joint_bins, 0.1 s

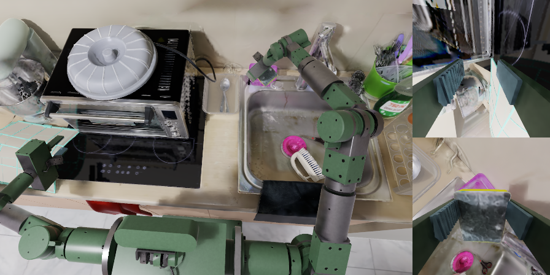R joints 39 90 -64 -56 145 48 -15, 709 -258 107, 51 1 -86, 60 -71 35, 61. L joints -1 17 -64 -141 93 -105 -145, 313 463 138, 86 -1 -52, -51 8 -86, 46. Camera 29 -117 891, 41 7 -91, 7 -100 -5

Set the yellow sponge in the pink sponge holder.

124 128 134 138 124 138 112 150 128 128 128 128 128 128 128 137
